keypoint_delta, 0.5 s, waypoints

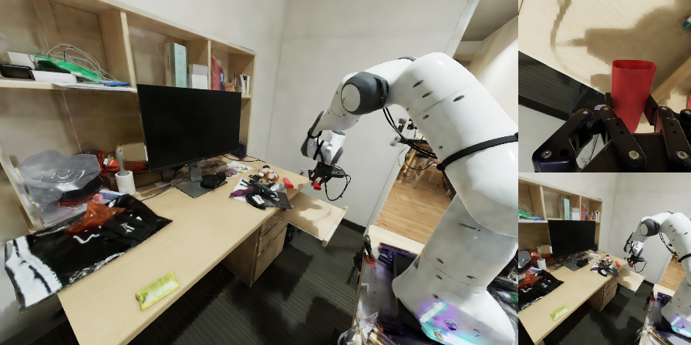R 388 484 962, -1 96 26, -100 -2 5, 40. Camera 549, 4 42 91, 99 -11 0

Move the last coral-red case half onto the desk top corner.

R426515631487499486569502497
